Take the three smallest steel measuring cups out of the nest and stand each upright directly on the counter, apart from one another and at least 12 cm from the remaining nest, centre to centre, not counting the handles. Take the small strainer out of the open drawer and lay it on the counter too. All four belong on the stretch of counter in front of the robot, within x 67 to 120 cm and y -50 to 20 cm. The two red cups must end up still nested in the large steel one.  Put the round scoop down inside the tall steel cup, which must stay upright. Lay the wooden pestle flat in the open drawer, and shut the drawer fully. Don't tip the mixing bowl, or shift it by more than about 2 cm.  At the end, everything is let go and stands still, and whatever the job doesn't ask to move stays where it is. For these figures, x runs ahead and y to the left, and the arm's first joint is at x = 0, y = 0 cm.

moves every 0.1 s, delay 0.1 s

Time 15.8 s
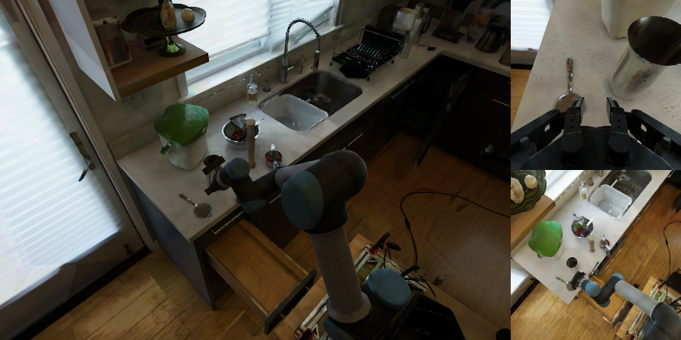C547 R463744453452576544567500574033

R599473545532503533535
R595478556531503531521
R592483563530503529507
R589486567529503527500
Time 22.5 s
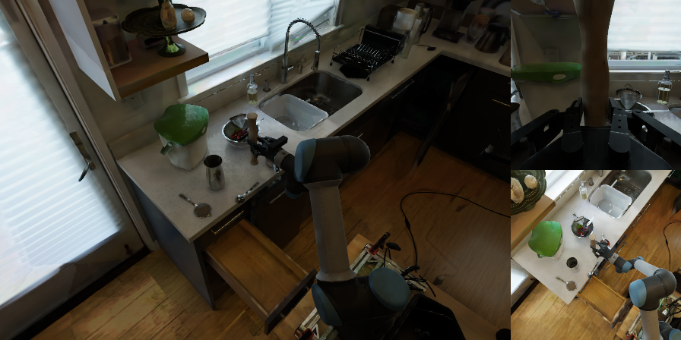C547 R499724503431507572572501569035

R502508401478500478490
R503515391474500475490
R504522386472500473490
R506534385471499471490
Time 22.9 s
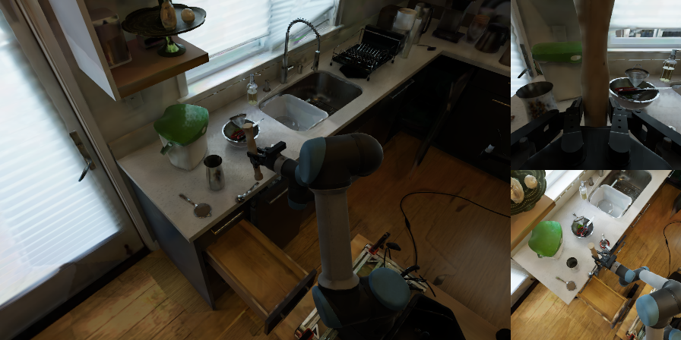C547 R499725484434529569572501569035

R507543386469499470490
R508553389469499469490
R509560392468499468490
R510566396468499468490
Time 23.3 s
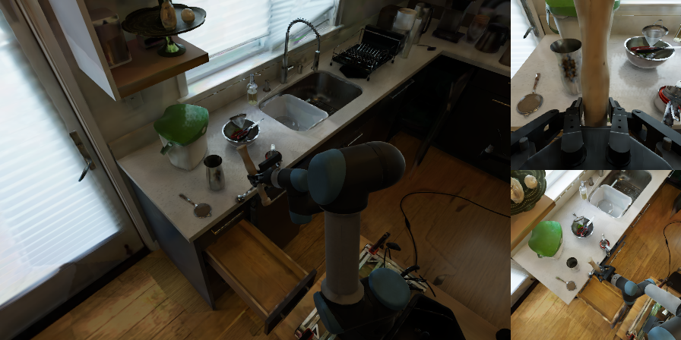C547 R500735458444560558572501569035

R511569398468499468490
R512574403468499469490
R512577406469499469490
R511583415471499471490
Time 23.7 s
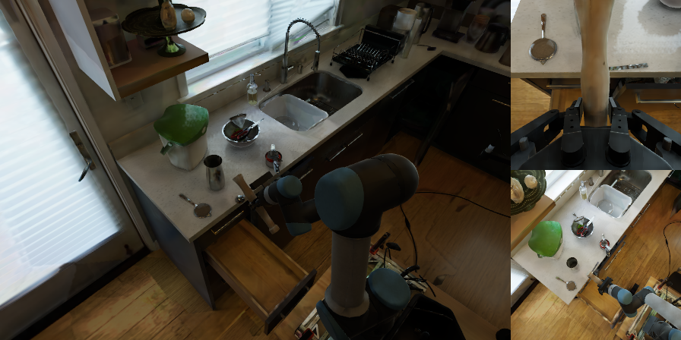C547 R502752434463585537572501569035

R511589422473499473490
R509596435477500477490
R508602445480500480490
R507608460484500484490
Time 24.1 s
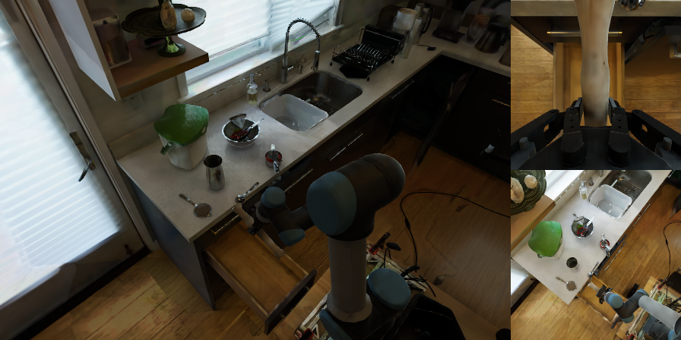C547 R505776414486598514572501569035

R506612471487500487490
R505614480490500490490
R504615486492500492490
R503615490494500494490
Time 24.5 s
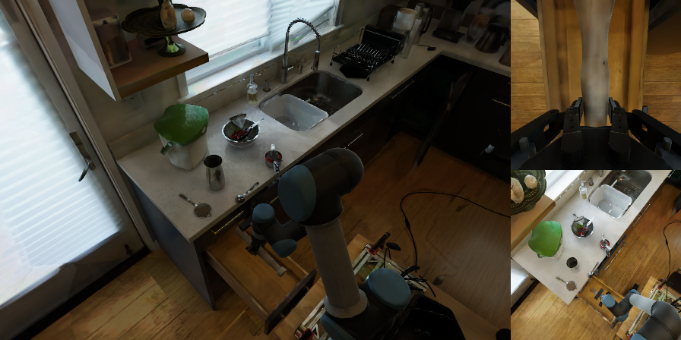C547 R506799408495600504572500569035

R502614492496500495490
R502599494497500497490
R501585496
R501565497
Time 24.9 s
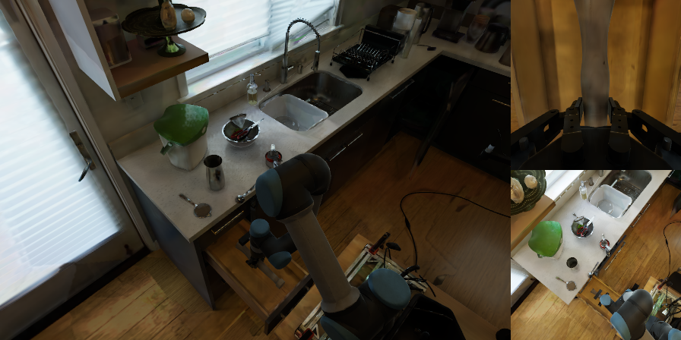C547 R506829407500600500572500569035

R501549498
R501537498
R500529499
R500519499
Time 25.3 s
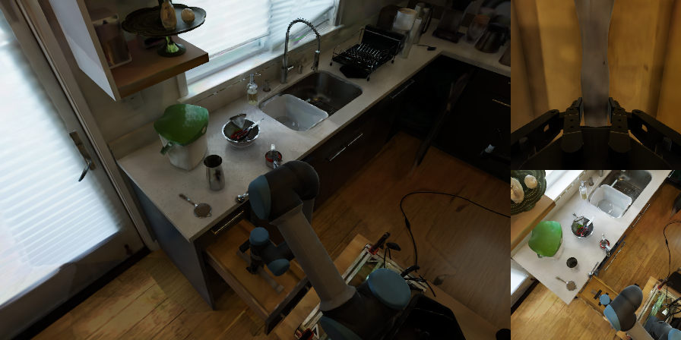C547 R506839406500600500572500569035

R500512499
R500507499500499500526
R500504499500499500526
R500502499500499500526
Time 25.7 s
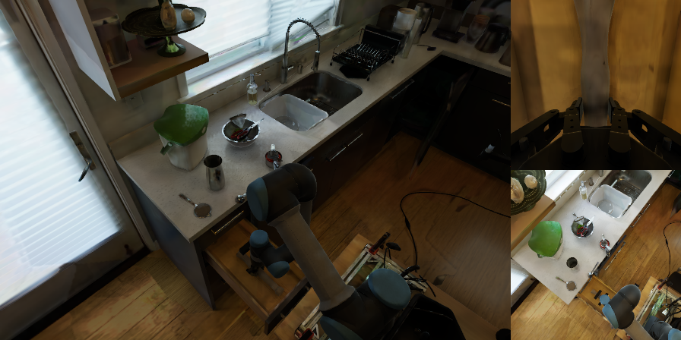C547 R506843406500600500572500569035

R500501499500500500526
R500500499500500500518
R500499499500500500505
hold
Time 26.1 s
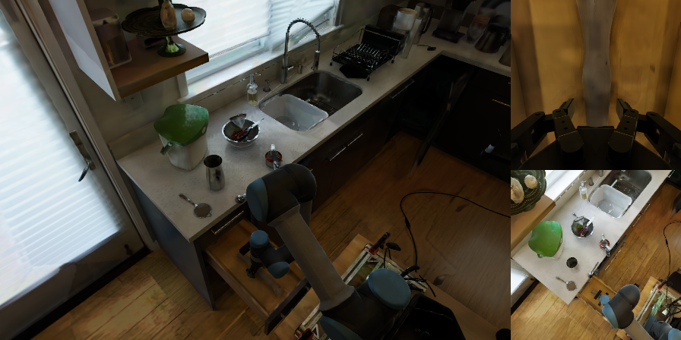C547 R506843406500600500572500570060

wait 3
R501491499
R502483499
R505460496
R507440493
R511426482500500500460
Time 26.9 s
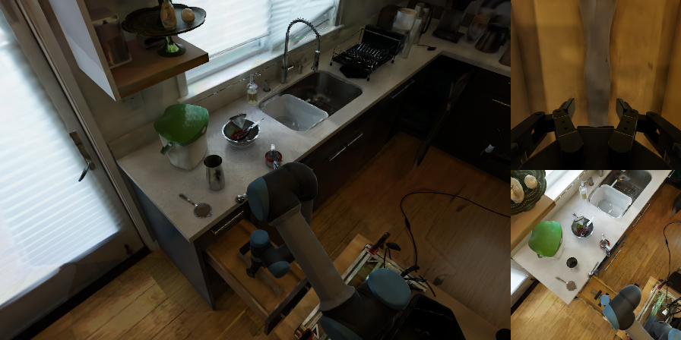C547 R507838405500600500572500570060

R515418471500500499460
R519425450499500498460
R522435431498500498490
R524449414497500497460
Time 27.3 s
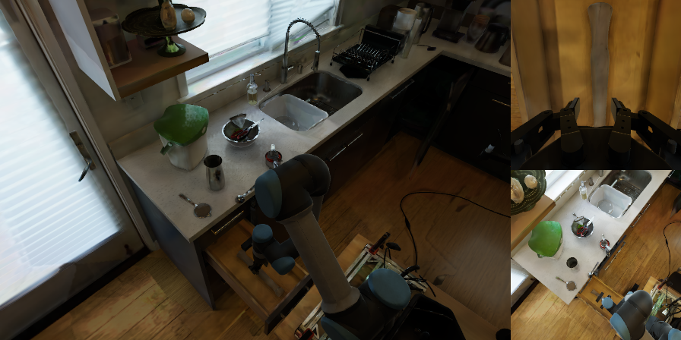C547 R511819397501600499572500570032

R526460402497500497468
R527468395496500496480
R527472391497500496481
R527480397497500497493
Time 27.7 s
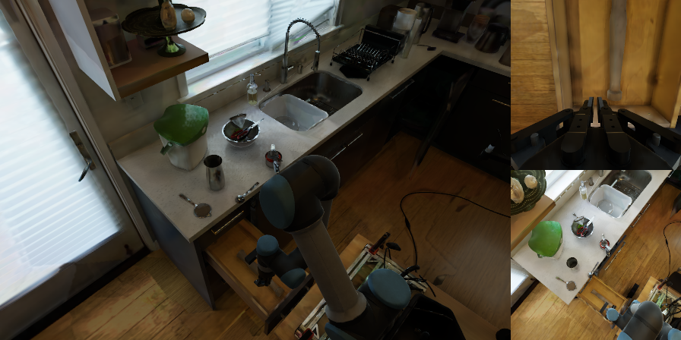C547 R517810373504600496572500570001

R527488403498500497500
R524497423
R521504441
R515506462
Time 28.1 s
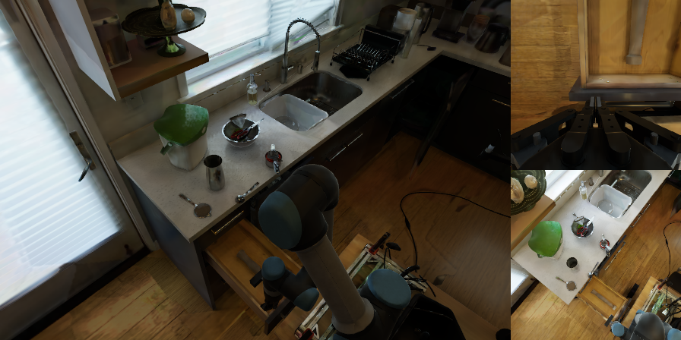C547 R523808351506600494572500570001

R509505477
R505504488
R503502494
R501501497
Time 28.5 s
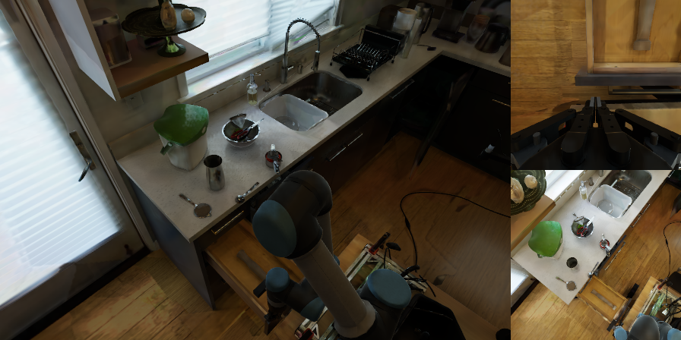C547 R525809346506600494572499570001

R501501498
hold
hold
hold
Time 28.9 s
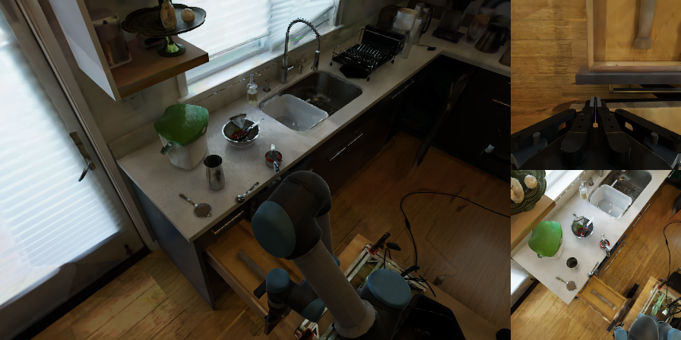C547 R525809345506600494572499570001

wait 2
R500507501
R500515501
R500530501
R499543501
R497542504
R494536506500500501499
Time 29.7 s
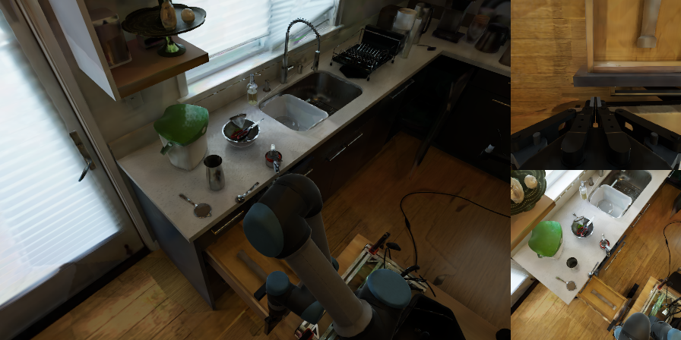C547 R525816345507600494572499570001

R491525510501500502499
R489515512502500503499
R487508515502500503499
R485504516503500503499
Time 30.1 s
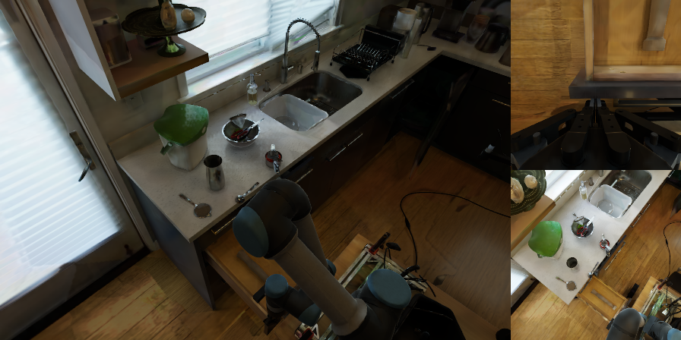C547 R524822347505600495572500570001

R478502524504500504499
R471501531506500506499
R459501544508500508499
R448501555511500510499
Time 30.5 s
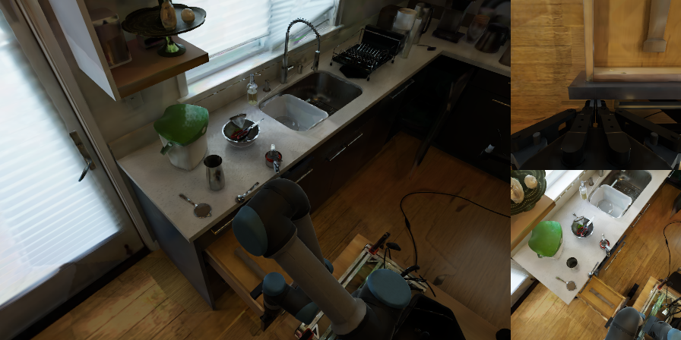C547 R519823352502600498572500570001

R439501564514500513499
R434501570516500515499
R431501573519500518499
R430501575521500520499
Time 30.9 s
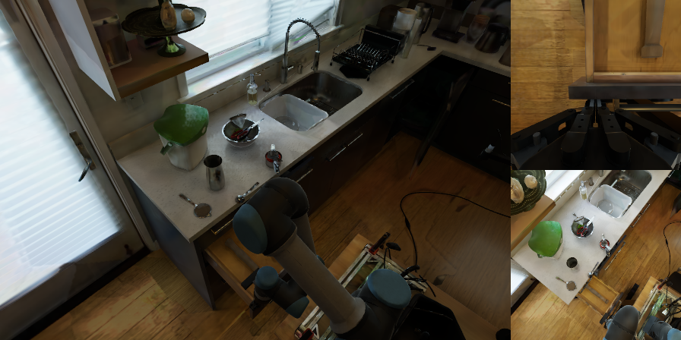C547 R505824366491599509572500570001

R429502575525500524499
R429503575528500527499
R430503575530500529499
R431503574531500530499
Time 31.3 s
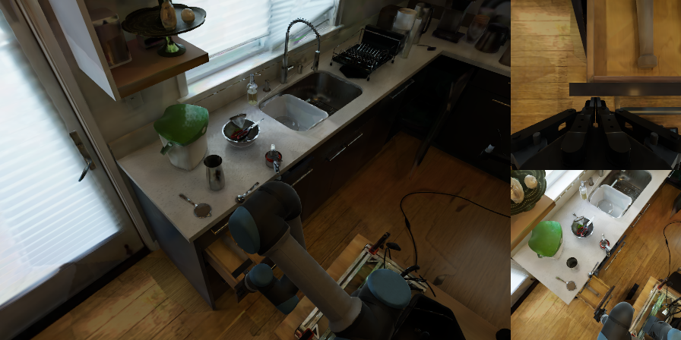C547 R490824381475593525572500570001

R432503573531501529499
R434502572530501528499
R437502568527501525499
R440501566523500522499
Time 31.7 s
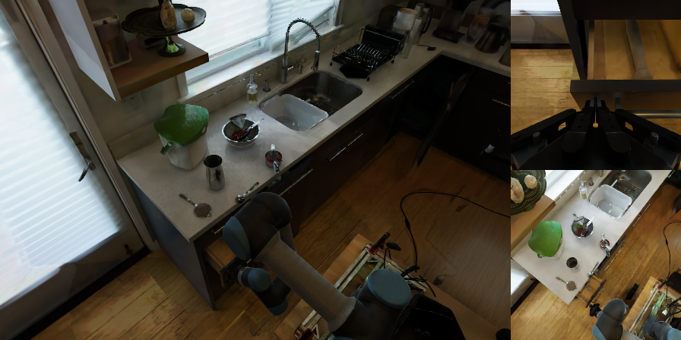C547 R473826399454576547572500570001

R445500560519500518499
R449500556515500514499
R457499547511500510499
R464499540507500507499
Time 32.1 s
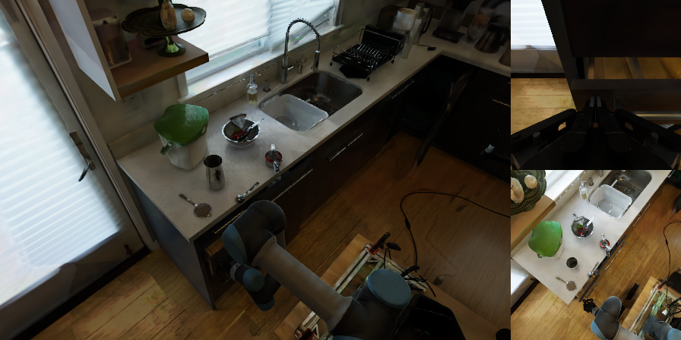C547 R459826413443559558572500570001

R473499531505501504499
R480499524503501502499
R487499517
R492499511
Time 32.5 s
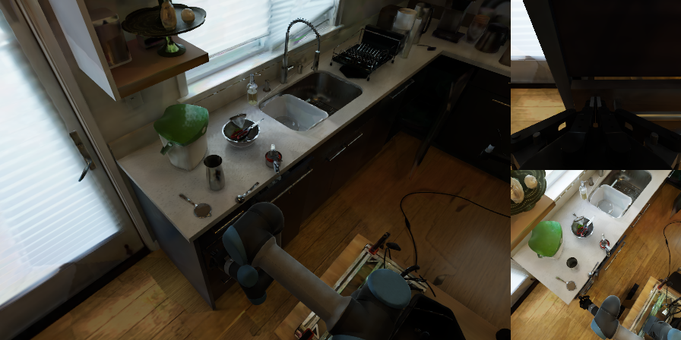C547 R452826420441554561572500570001

R496499507
R498499505
R499499504
R500499503
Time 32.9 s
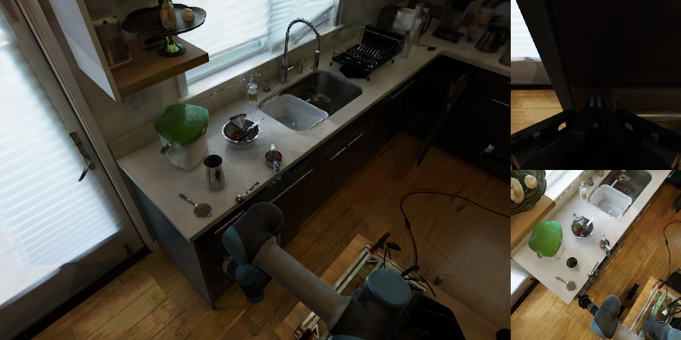C547 R451826422441553561572500569001

R500499503
R500499503
R500499502
hold
R499500502
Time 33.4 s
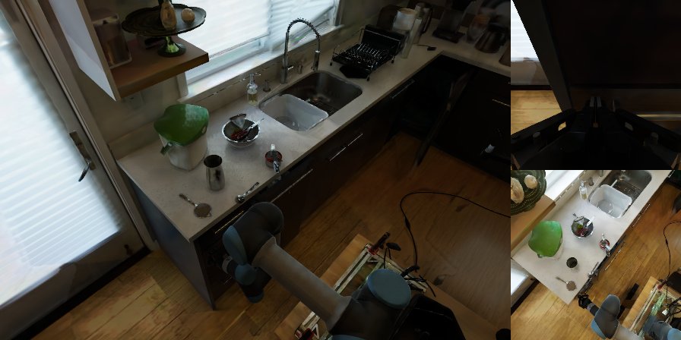C547 R451826423441553561572500569001

R499500502
R498500502
R498500502
R498500502
R498500502
R498500502
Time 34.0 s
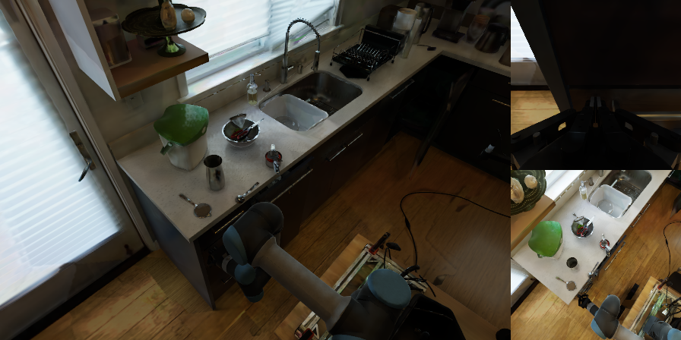C547 R450826423441553561572500569001

R498500501
R500500500
hold
R501500499
R501499499
R502499498
R502499498
R501499498
R501499498
R500498498
R500498499
hold
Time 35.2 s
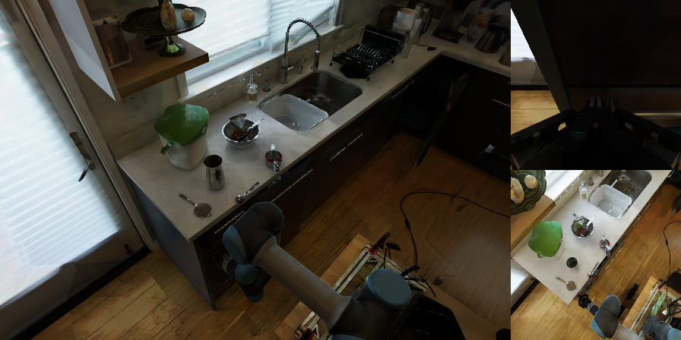C547 R451826423442553561572500569001

R504495495
R509492492
R522484484
R534476476500499500499
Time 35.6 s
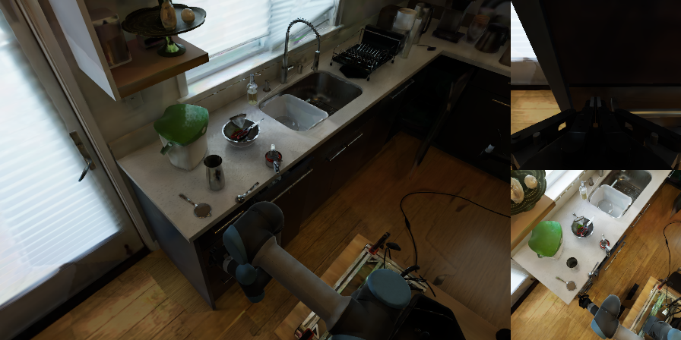C547 R452825422442553561572500569001

R546463481499493498539
R554451488499487496539
R558439504498479493539
R560430517497473491538
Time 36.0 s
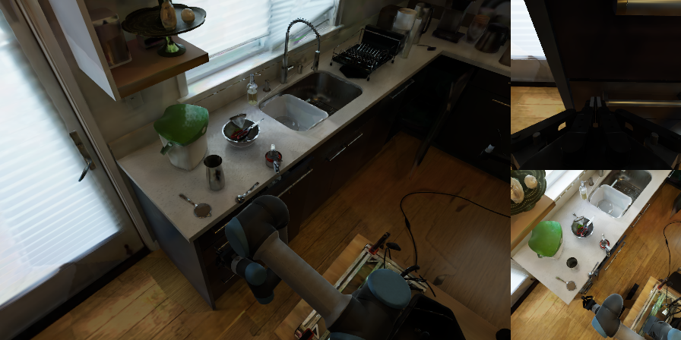C547 R462818418440554558569499573009

R561424527497468490524
R561420533496465490511
R561420535496464490500
R560420536496464490500
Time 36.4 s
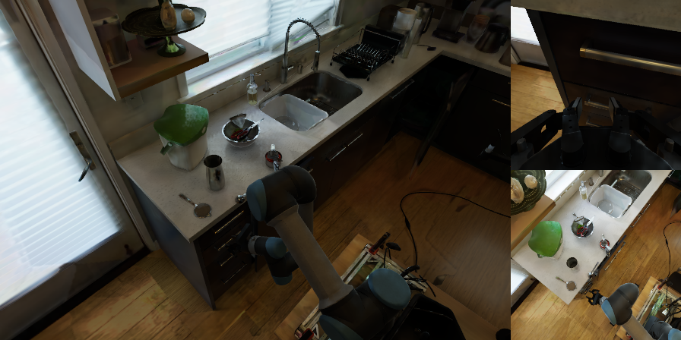C547 R476801424433562541549496587040

R558423535496466491500
R555427533496468492500
R551432532497469492500
R548436532497470492500
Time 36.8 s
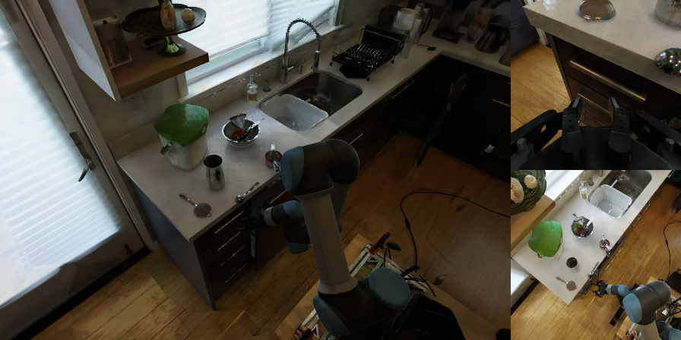C547 R490782433430569518521496598040

R544440535498469491500
R541443540499468490500
R537446552500464487500
R534449562502459485500
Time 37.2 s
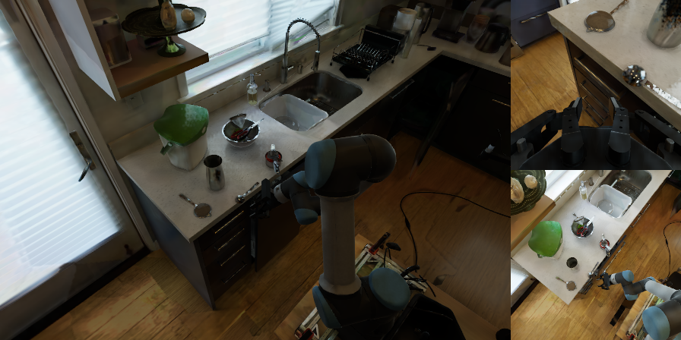C547 R501768443434575498493497600040

R526457577505454481500
R518465588507450479500
R511473592508450479500
R505482591509451480500
